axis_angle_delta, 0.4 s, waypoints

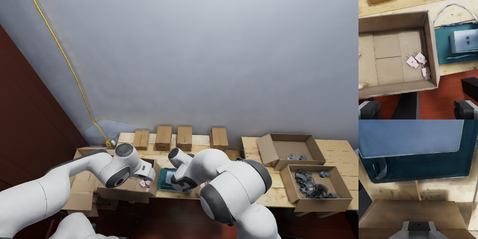R 381 -130 72, -11 -48 -87, 99 -16 -3, 0. L 309 187 231, 1 0 -100, -17 -99 0, 75. Camera -41 -50 1140, 63 3 -77, 5 -100 0

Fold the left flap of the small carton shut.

right position: -0.5 -3.4 1.1; rotation: 0.96 -0.26 0.11 12.4
left position: 0.0 0.0 -0.1; rotation: 0.48 -0.45 -0.75 0.2; gripper: 7.8
